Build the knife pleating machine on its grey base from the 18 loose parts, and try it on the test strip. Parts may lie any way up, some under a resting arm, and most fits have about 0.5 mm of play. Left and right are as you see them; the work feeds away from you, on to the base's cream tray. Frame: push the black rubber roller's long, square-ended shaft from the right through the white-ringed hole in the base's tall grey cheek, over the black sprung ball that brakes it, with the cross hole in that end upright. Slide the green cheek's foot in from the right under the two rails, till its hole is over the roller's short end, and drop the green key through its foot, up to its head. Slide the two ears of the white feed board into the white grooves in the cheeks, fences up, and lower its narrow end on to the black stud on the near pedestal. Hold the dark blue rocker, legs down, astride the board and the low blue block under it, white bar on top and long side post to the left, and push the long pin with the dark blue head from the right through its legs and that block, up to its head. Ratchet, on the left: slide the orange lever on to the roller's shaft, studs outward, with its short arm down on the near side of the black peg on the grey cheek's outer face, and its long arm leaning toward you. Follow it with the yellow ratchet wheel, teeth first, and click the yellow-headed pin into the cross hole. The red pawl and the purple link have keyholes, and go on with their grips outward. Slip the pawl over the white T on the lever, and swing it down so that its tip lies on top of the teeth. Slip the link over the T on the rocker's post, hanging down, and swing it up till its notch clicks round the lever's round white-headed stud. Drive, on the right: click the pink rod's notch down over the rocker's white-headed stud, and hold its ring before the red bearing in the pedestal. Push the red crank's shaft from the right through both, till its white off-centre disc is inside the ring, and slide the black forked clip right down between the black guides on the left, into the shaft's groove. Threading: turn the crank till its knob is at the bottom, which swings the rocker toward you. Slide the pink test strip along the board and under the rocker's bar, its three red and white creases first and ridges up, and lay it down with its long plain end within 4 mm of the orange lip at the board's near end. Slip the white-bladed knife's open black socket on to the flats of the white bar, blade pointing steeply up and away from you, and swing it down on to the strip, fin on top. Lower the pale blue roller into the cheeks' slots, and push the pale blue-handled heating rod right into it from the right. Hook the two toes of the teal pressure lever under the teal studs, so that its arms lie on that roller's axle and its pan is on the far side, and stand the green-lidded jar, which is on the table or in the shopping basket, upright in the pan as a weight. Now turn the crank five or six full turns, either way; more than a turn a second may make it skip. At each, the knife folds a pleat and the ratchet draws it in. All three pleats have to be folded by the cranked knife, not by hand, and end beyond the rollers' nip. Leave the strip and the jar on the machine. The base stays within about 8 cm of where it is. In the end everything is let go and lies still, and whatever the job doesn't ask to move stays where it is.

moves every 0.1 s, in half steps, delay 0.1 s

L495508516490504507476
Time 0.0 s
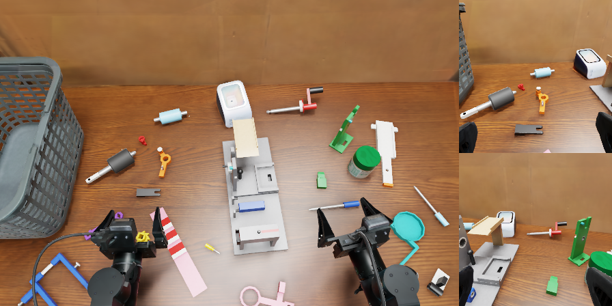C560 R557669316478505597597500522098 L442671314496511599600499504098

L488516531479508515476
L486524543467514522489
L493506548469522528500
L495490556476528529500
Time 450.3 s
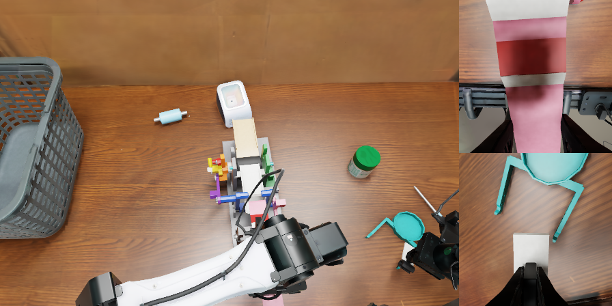C560 R597692293479596519584527454010 L515671277500600495600500509039

R407492527512482529491
R403490525512484531491
R405490521510486532491
R403490521508486532491
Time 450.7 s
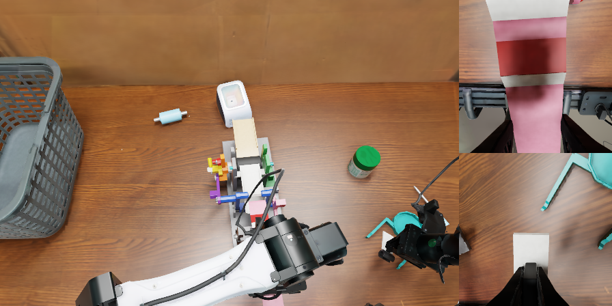C560 R585689299467591524586539467010 L515671277500600495600500509039

R401488521508486534491
R405490519506488532491
R405488519506488534491
R403486517504486534491
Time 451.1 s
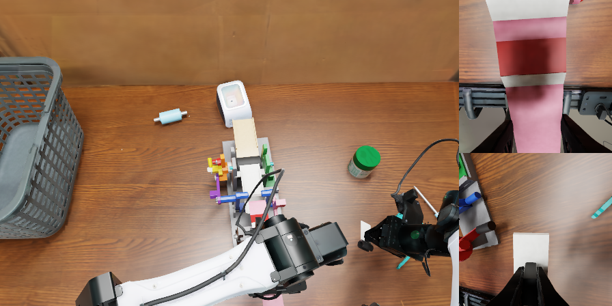C560 R572685303455585525584551480010 L515671277500600495600500509039

R409488517504488534491
R409486521506488532491
R411486519506488532491
R415486515502488532491
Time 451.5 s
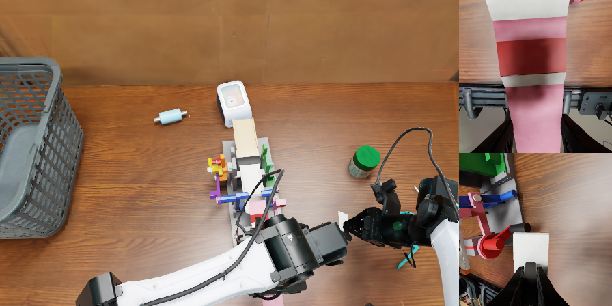C560 R559681309443578526579561493010 L515671277500600495600500509039

R436494503495494526491
R446498501495496524491
R450500503495496520491
R452502501495494520491
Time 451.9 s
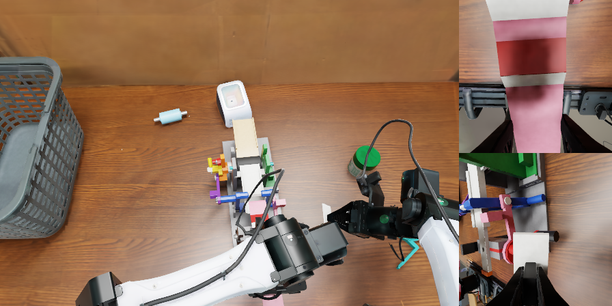C560 R551679312435572526574567500010 L515671277500600495600500509039

R456504496493494518491
R464506496491496517491
R468508494491496515491
R470510496491496515491
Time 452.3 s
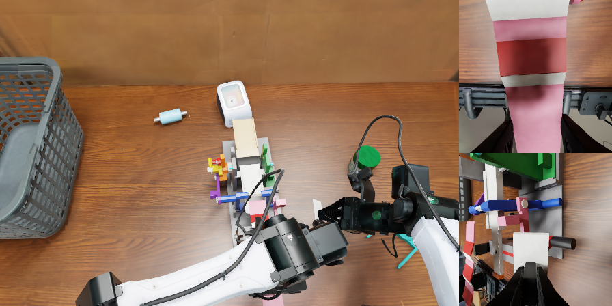C560 R547677313431568526571570503010 L515671277500600495600500509039

R472512496491496513491
R472512496491496513491
R474514495491496513491
R480516493489498511491
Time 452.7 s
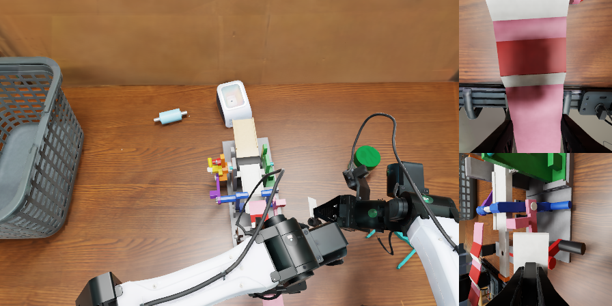C560 R544676314429566526569572507010 L515671277500600495600500509039

R485518491486500509491
R487518489488500509491
R487518491488498509491
R487518489488498509491
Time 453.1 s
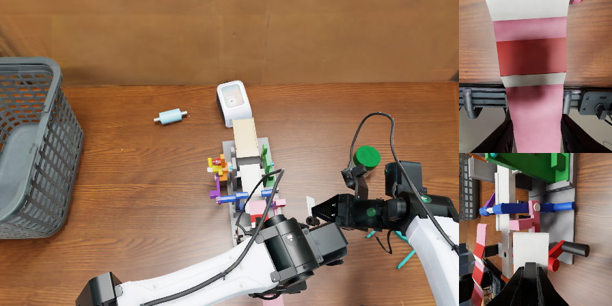C560 R543676314428565525568573506010 L515671277500600495600500509039

R491516490490498507491
R494510492494500504491
R496504496
hold
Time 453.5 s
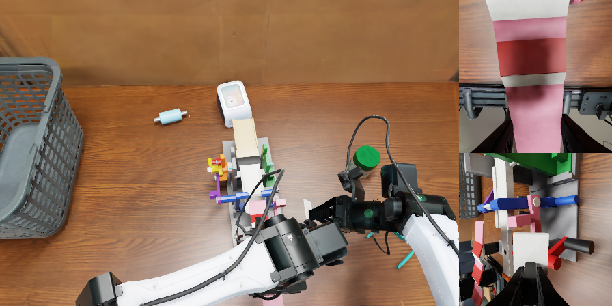C560 R542678313426564522566575503010 L515671277500600495600500509039

hold
hold
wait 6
L500512500
L500522502502500500490
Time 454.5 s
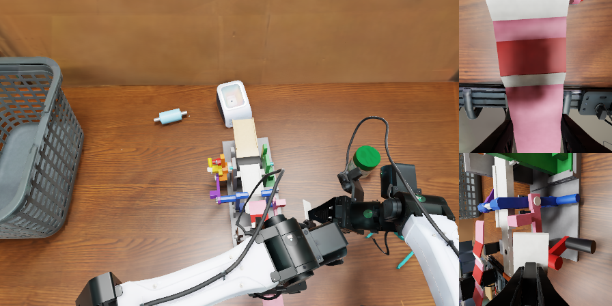C560 R542678313426563522565576503010 L516671277501600496600500509039

L496532500
L490536499
L490532501502500504490
L490528503
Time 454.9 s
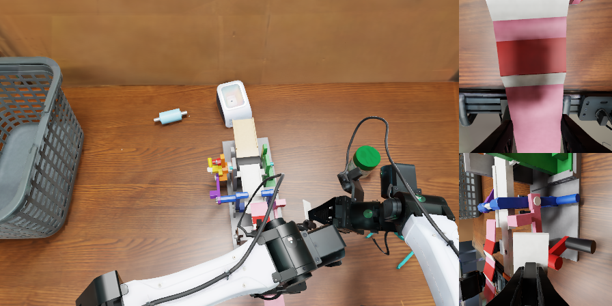C560 R542678313426563522565576503010 L516677277501600496600499509039

L490522507
L490516507
L489514511
L489514515
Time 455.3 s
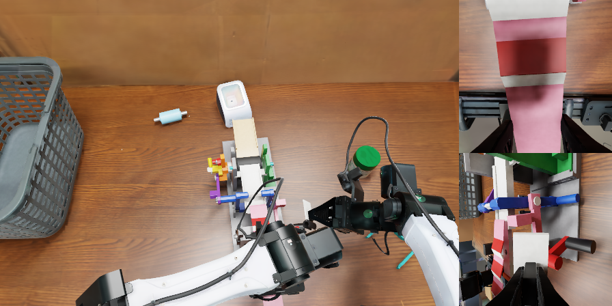C560 R542678313426563522565576503010 L516679277501600496600499509039

L489516517
L489516519
L489514517
L487512513504500506490
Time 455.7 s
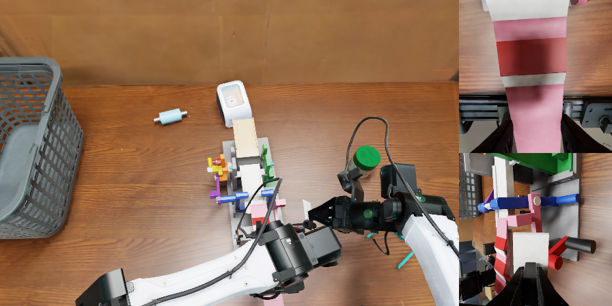C560 R542678313426563522565576503010 L516680278502600496600498509039

L489510511504500506490
L489510511
L488510509
L488510509
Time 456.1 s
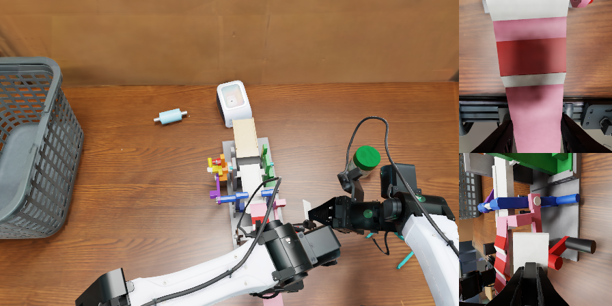C560 R542678313426563522565576503010 L516681278501600497600499509039

L492508508
L494504506
L496502506
L498502502
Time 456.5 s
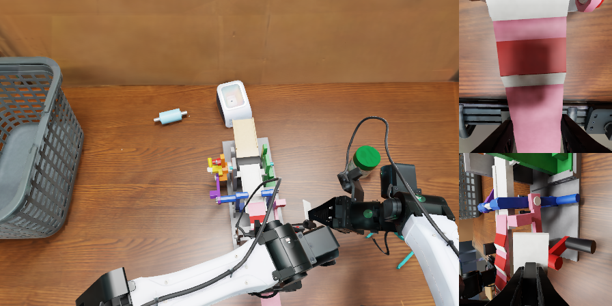C560 R542678313426563522565576503010 L515681279499600498600501509039

hold
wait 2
L501500512
L499502524
L500500532
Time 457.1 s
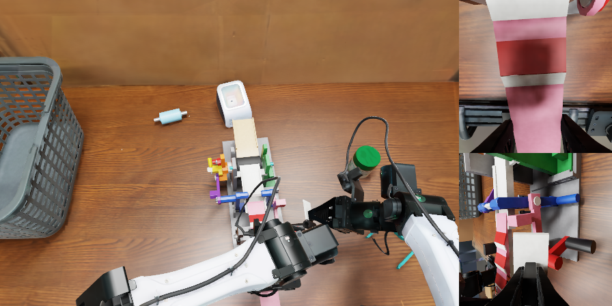C560 R542678313426563522565576503010 L514682281498600498600502509039

L502496536
L506492536502502494490
L510490538502502492490
L510488544504500492490
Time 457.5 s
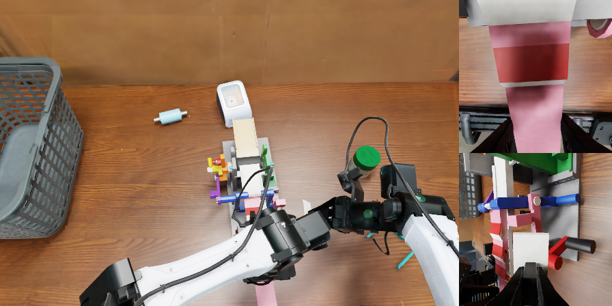C560 R542678313426564522565576503010 L513684284498600495600503509039

L509488552506498496490
L507488562510500497490
L504486574516500497490
L502486584520500497490
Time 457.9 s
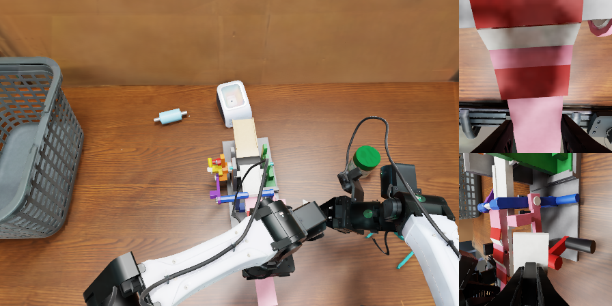C560 R542678313426564522566576503010 L513684284499599486600502508039

L499484594524498499490
L499486602530498500490
L498486610534498500490
L496486614538498502490
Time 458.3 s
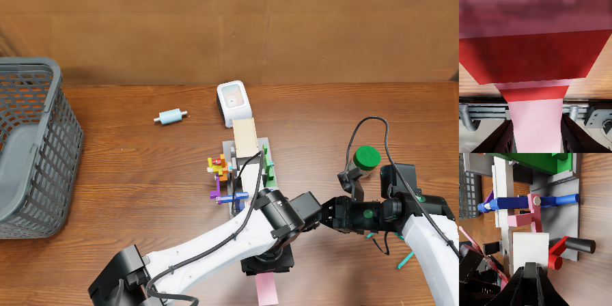C560 R542678313426564522566576503010 L513684285501598479600501508039

L496486612542498502490
L494488618544498504490
L495488624546498504490
L493488631548498503490
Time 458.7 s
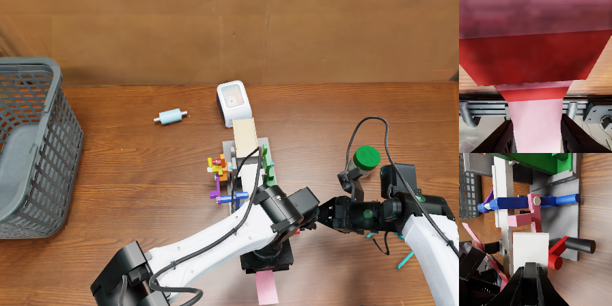C560 R542678313426564522566576503010 L513684285502597475600500508039

L493488635550498505490
L491488635552496505490
L493488635554496505490
L491488633556496505490
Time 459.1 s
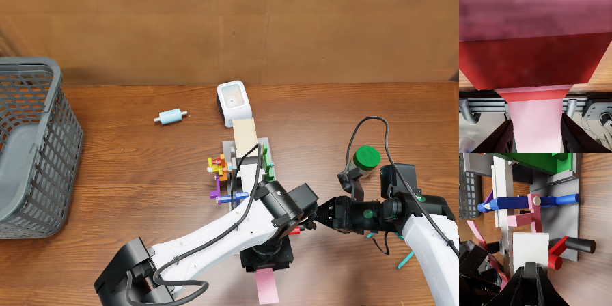C560 R542678313426564522566576503010 L514684285502596472600500508039

L491488633556498507490
L491488633556498507490
L491488633556498505490
L491488633556498505490
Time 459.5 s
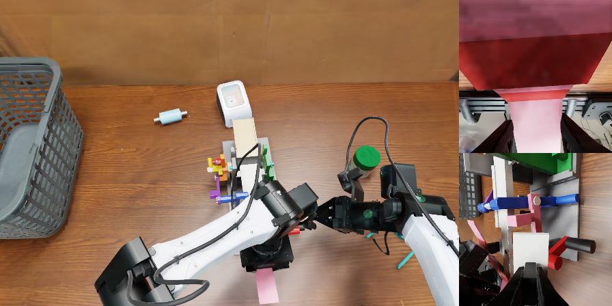C560 R542678313426564522566576503010 L514684285502596472600500508038

L491488633556496505490
L496488610558498505490
L499486588558498505490
L500486568556498505490
L501484548554496503490
L500480530548494501490
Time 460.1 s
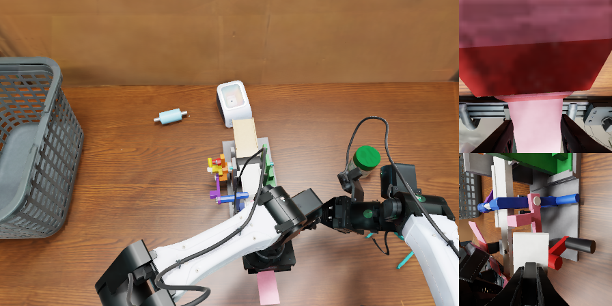C560 R542678313426564522566576503010 L514685285500598480600501506039

L501476510540494500490
L501474512532494498490
L502472498524492497490
L501472486516494497490
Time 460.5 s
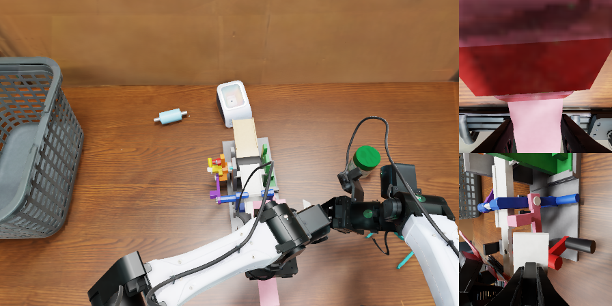C560 R542678313426564522566576503010 L515685284499600492600502506039

L501474478514494495490
L503476478508494494490
L502462470506494494490
L504448462504494496490
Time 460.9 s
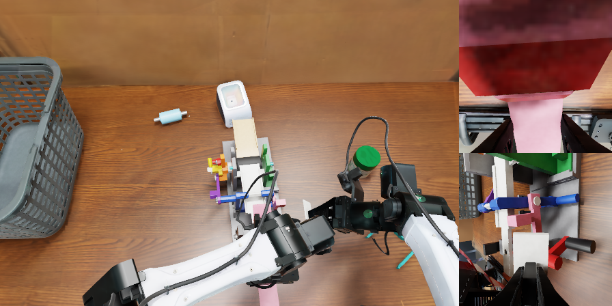C560 R542678313426564522566576503010 L515684282498600496600502507039

L506452468504496494490
L513456483505494488490
L514462495505494488490
L514464497505496488490
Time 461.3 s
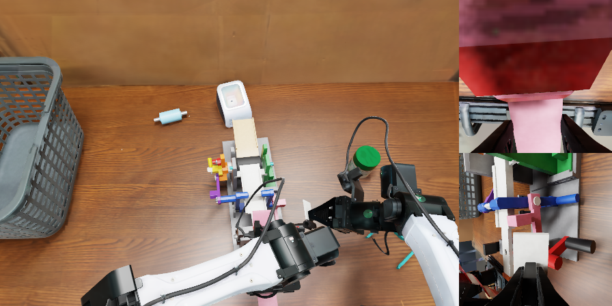C560 R542678313426564522566576503010 L514682278496600496600505508039

L514466497505496488490
L514466497503498488490
L512470497503498490490
L506482498
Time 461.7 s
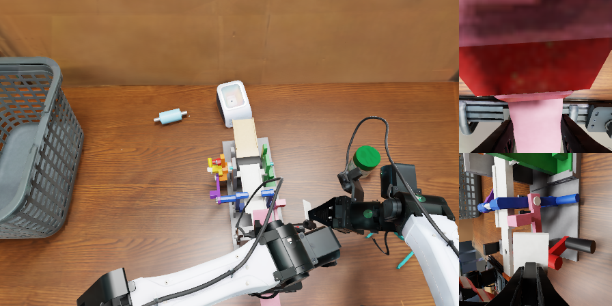C560 R542678313426564522566576503010 L515679278500600498600500509039

L502494496
hold
hold
hold
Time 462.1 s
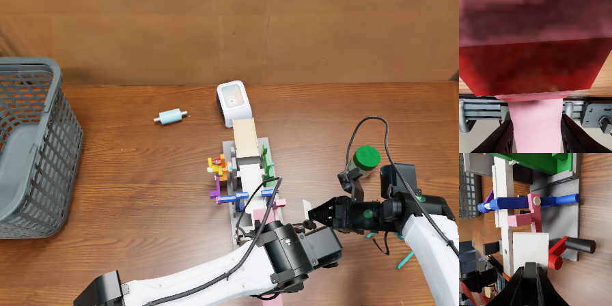C560 R542678313426564522566576503010 L516678278501600498600499509039

R515516511497498484491 L496486508
R527532523494498468491 L493470518
R540544536494498456491 L493458524
R548544543495496450491 L494456528
R553546547495496446491 L510472538499512486490
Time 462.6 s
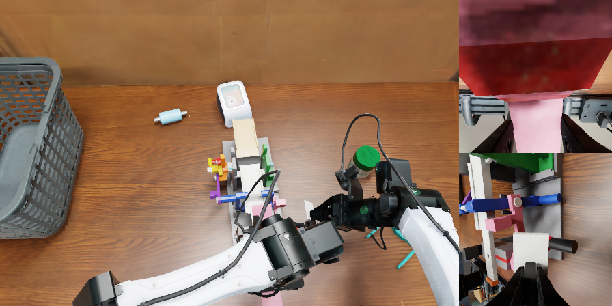C560 R546684315437576518577564500010 L514671280501600498599500510039

R553546547495496446491 L528490545499524474490
R555548547497496444491 L537498548498534468490
R557546549497496444491 L536496542498542466490
R559546549495498444491 L530494538502544468490
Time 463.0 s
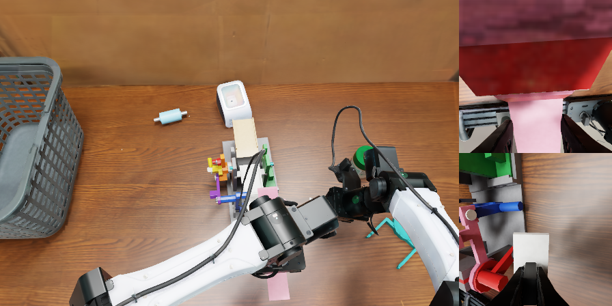C560 R552692321458590513591542501010 L520669289516599500599484500039

R561544551495498444491 L526492539504546468490
R563544551495500442491 L522492537508546468490
R563542551497500442491 L518492537510546469490
R556548545497500450491 L514492535512546471490
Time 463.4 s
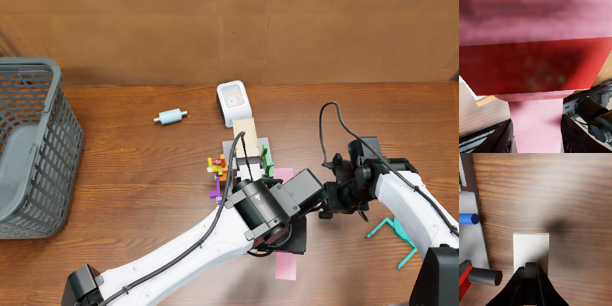C560 R558699326482598508598518503010 L525665297535594503592466481039

R550552539498502456491 L512488537516546471490
R538548528498502470491 L510486538521546473490
R527542521499502480491 L508484538523546473490
R519540511499502488491 L506484536525544475490
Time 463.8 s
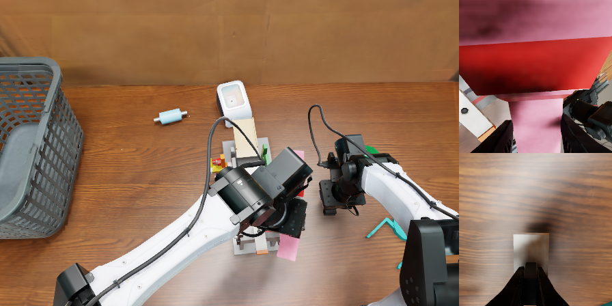C560 R563706331496600509600504504010 L529660306551586506580455460039

R514546501495502490491 L504484536527542475490
R512540491494502492491 L500484534531542476490
R511530489492502492491 L498484534533540476490
R510518491494502494491 L494484534535540478490
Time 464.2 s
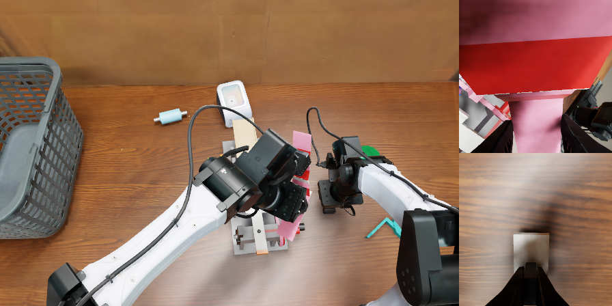C560 R563710332497600509600502504010 L530655315564576511566454441039

R510516493496502494491 L494486532535538480490
R510516493496502494491 L493496516523530487490
R510514493494502494491 L493500512523528489490
R508512494496502494491 L493498512523526489490
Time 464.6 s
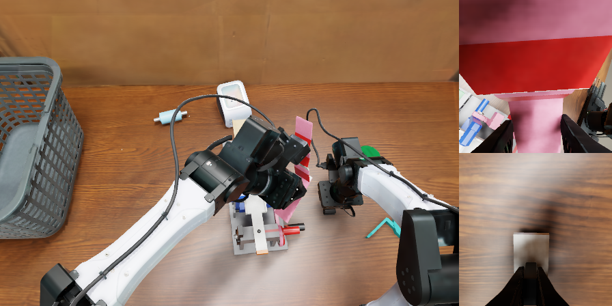C560 R564711332498600509600501503010 L530652320572568514553459426039

R506508498 L491498517523524489490
L490502509516520491490
L490504505514518493490
L490506505514516493490
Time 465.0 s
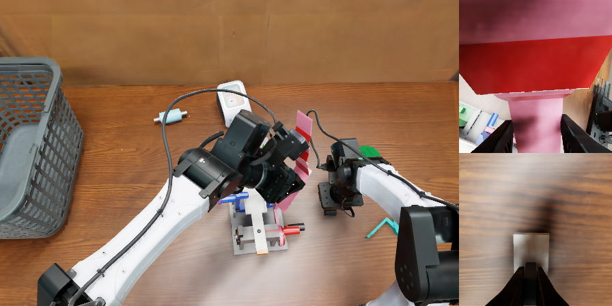C560 R565712331500600508600499503010 L529650324576563516546465418039

L490504507516516493490
L490504509516516493490
L490504509516516493490
L490506505514514493490
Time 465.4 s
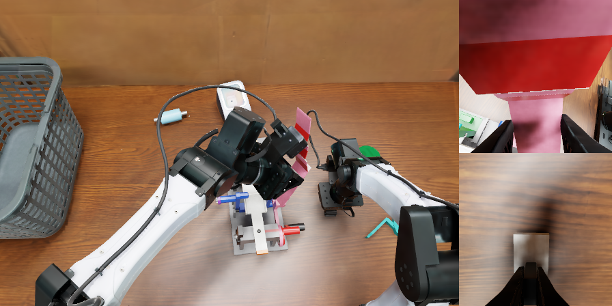C560 R565712331501600507600499503010 L529648326579559518541471414039

L492510498508512496490
L492512494504510498490
L494512494502508498490
L494512496500506498490
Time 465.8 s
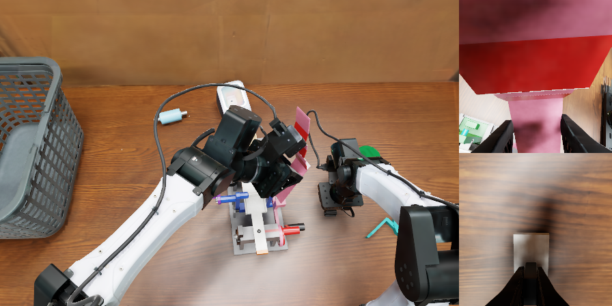C560 R565712331501600507600499503010 L528648327580558518539473412039

L492512496500506498490
L494510496
L498506496
hold
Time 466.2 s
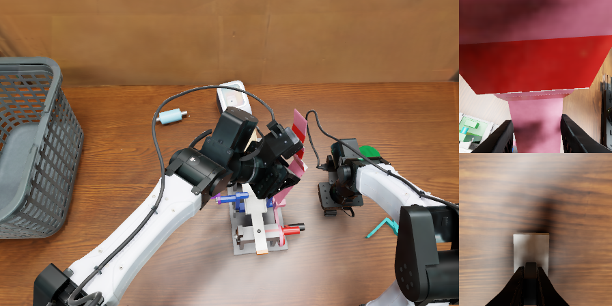C560 R565712331501600508600499503010 L527650326580557516537473411039

hold
hold
hold
L493494514514504495490
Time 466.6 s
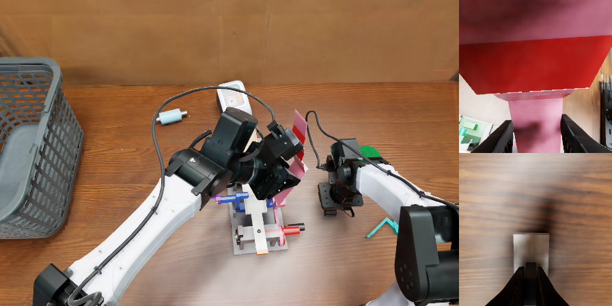C560 R565712331501600508600499503010 L527649326581557515536473411039

L487488527528510493490
L482484531538516490490
L481484527544520492490
L481488523546520492490
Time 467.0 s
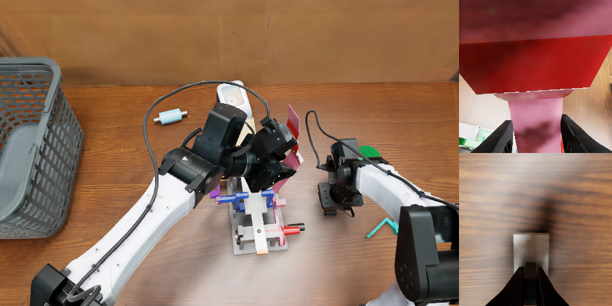C560 R565712331501600508600499503010 L525647332585548521530488406039

L481490519548520493490
L477492517548520493490
L477494515548520495490
L475496515548518497490
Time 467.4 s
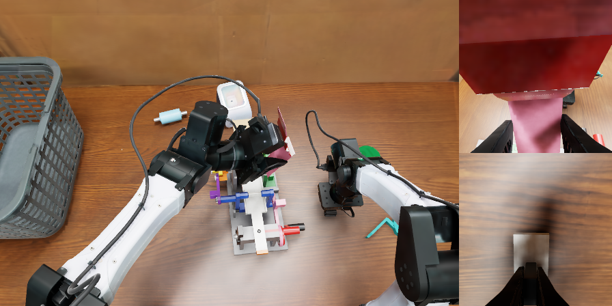C560 R565712331501600508600499503010 L521645337589537525522512403039

L477498511548516497490
L474500509548516497490
L474502507548516499490
L472504507548514499490
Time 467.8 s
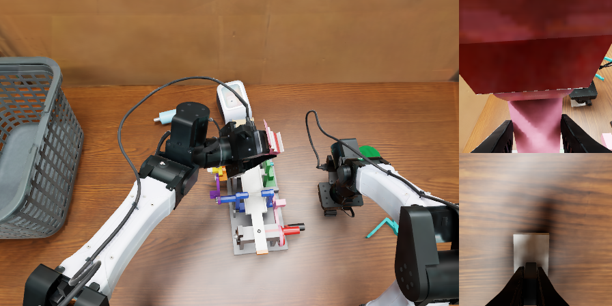C560 R565712331501600508600499503010 L516644340592527528517538409039

L472504505548514501490
L472506501548512501490
L472506501548510501490
L472508500548510503490
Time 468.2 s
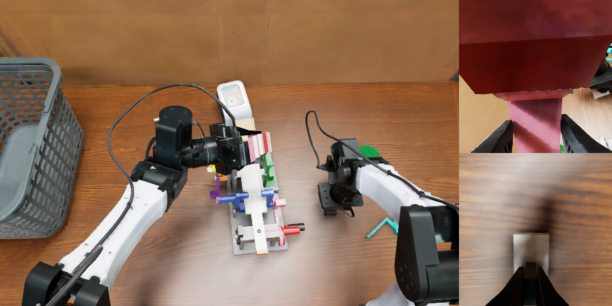C560 R565712331501600508600499503010 L511643342594518530513562422039

L470510500546510504490
L470510498548508505490
L470510496548508505490
L470510494548508505490
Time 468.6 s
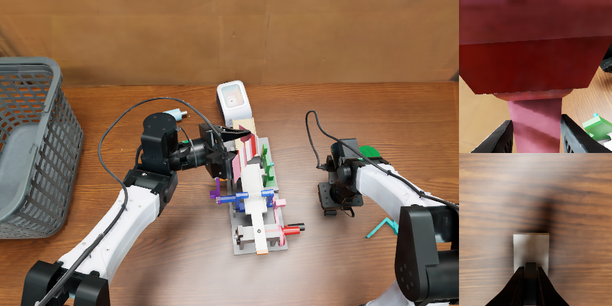C560 R565712331501600508600499503010 L505644343595510531510581442039

L470508492548506505490
L469510490546506508490
L471512490546506508490
L473508489544504508490
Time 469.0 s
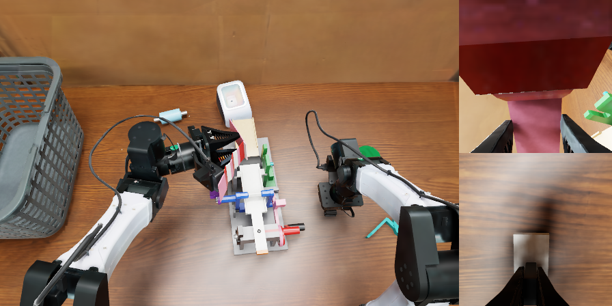C560 R565712331501600508600499503010 L499644342595504530507594467039

L477510489536504508490
L481510491530502506490
L490506495520502505490
L490508497516502503490
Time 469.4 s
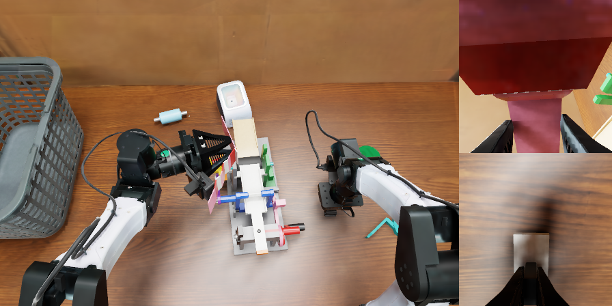C560 R565712331501600508600499503010 L495645340596501529503599486039

L488506497518500503490
L484508497518500505490
L486510497518500505490
L492504498514500503490
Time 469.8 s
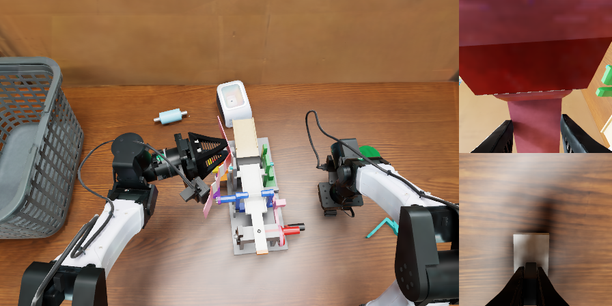C560 R565712331501600508600499503010 L493645339596499528501600498039

L496506500
L500506502
L500506504
L498506504
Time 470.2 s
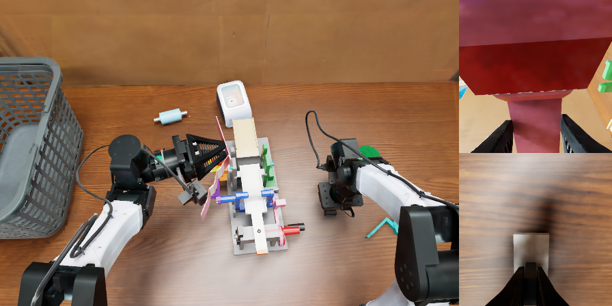C560 R565712331501600508600499503010 L493645338596499527501600503039

L498504504
L498504504
L500504504
L500504504
L500504504
L500504504
L500504504
L500504504
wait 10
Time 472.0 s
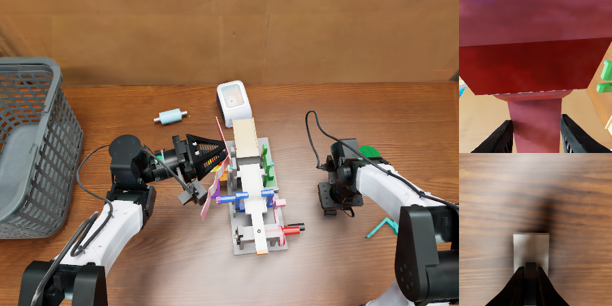C560 R565712331501600508600499503010 L493645339596499528501600501039

hold
R500502500
R500504500
R500504498
R500504498
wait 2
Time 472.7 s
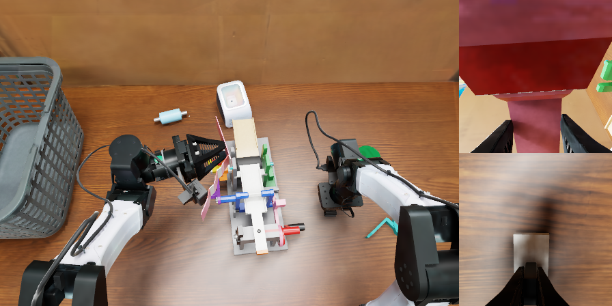C560 R565713331501600508600499503010 L493645339596499528501600501039

hold
R500500500498500500531
R500500500498500500531
R500500500500500500521
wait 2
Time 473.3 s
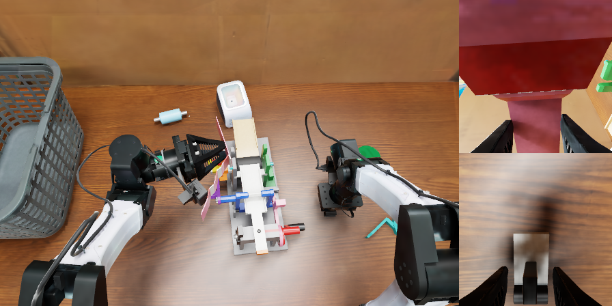C560 R565713331501600507600499503039 L493645339596499528501600501039

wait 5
R500480500500500500525
R500462498500500500525
R500444504504500500512
R499428520512500501500
